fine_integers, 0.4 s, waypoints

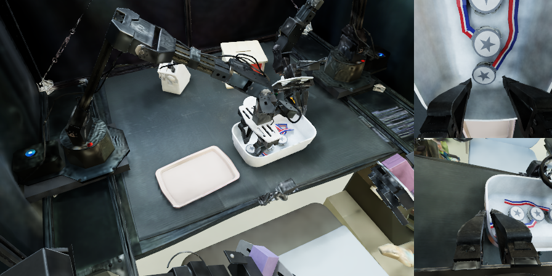R -144 -167 72, -86 8 -51, -3 98 20, 5. L -177 29 36, 0 -1 -100, -100 -3 0, 47. Camera -635 377 680, 62 -28 -73, -41 -91 0
-14358,-16731,7211,1484,-21079,-2007,501,-17709,2905,3561,22509,-21765,76,4749

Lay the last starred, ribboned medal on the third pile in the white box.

-14358,-16711,7208,1493,-21082,-2002,90,-17268,3219,3249,22626,-21878,-18,4772
